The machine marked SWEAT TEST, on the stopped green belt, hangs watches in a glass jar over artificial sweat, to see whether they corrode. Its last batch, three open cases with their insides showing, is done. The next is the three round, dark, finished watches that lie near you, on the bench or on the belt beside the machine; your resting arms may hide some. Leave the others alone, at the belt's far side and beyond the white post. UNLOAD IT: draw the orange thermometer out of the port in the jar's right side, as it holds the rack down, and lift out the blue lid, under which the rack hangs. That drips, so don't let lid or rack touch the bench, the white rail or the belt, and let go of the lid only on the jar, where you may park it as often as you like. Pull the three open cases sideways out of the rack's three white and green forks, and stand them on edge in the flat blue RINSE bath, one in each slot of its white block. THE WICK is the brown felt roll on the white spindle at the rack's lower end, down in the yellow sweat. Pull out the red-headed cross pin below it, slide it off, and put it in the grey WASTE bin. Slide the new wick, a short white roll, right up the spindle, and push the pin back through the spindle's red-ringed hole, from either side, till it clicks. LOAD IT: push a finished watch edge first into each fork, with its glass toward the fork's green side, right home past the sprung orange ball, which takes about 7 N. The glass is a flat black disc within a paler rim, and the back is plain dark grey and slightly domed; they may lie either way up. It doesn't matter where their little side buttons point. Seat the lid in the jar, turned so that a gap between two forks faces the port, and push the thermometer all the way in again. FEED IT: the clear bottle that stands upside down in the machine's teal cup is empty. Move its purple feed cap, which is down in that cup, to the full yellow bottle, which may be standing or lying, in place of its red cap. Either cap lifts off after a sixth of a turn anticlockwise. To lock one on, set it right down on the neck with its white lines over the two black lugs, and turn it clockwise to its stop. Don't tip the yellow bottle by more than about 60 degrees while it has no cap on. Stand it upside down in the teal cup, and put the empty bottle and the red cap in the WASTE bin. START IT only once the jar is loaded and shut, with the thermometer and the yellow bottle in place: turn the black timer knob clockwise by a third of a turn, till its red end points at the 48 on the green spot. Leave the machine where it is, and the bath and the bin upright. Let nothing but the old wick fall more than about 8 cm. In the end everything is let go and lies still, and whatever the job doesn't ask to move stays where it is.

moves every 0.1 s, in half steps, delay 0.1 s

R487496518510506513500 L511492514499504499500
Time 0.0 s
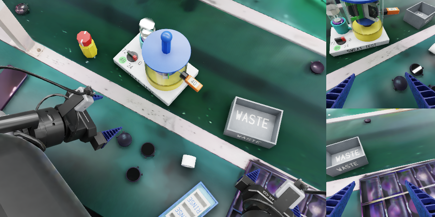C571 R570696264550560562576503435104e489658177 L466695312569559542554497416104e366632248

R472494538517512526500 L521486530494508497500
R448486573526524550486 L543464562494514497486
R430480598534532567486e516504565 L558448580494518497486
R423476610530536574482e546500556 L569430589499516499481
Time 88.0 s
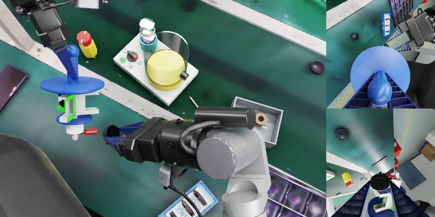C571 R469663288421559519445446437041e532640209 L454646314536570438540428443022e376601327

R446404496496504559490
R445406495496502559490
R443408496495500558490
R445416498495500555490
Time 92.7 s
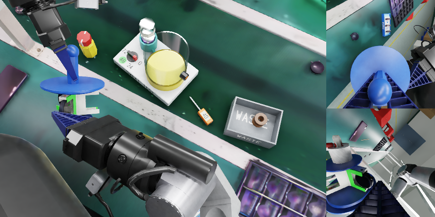C571 R447638292416532544447431451003e537637202 L454646313536570438540428443022e376601327

R501526518
R504524516
R503520509
R499510501
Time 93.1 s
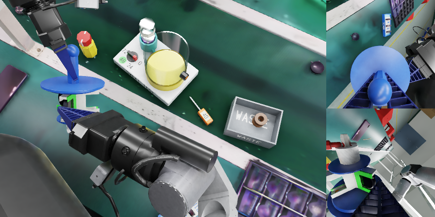C571 R447642296416532544448431451002e536639203 L454647314536570438540429442022e376601327

R500508500
R500506500499500499505
R499506499499500499505
R500506497499498499505
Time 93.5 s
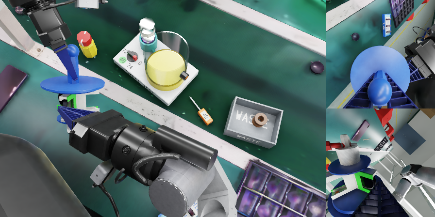C571 R447642296416532544448430451001e535639204 L454647314536570438540429442022e376601327

R500506497499498499505
R501506499497500500505
R500506500497500500505
R500506500500500500505
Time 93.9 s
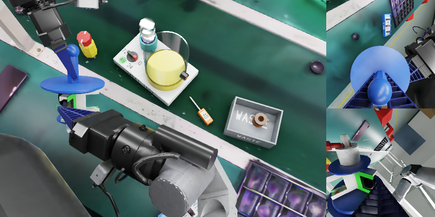C571 R447642296416532544448430451001e535639204 L454647314536570438540429442022e376601327

R501506499500500500505
R501506499499500499505
R501506499499500499505
R501506499499500499505
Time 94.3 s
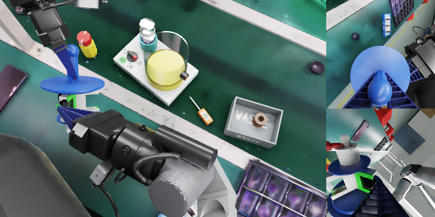C571 R447642296416532544448430451001e535639204 L454647314536570438540429442022e376601327

R501506499499500499505
R501506499499500499505
R507500493500498500505
R514492486501498499505
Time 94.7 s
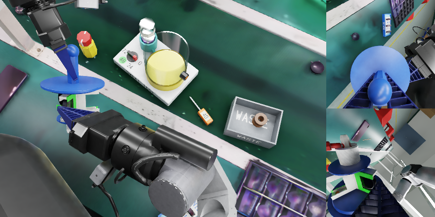C571 R447642296416532544448430451001e536639203 L454646314536570438540428443022e376601327

R532482478501500496505 L503502503503500500490
R542470471503500494500 L504504507
R565480490526494475500 L540498536526496498490e515464516
R586500509546490453500 L572494561544492497490e528446526
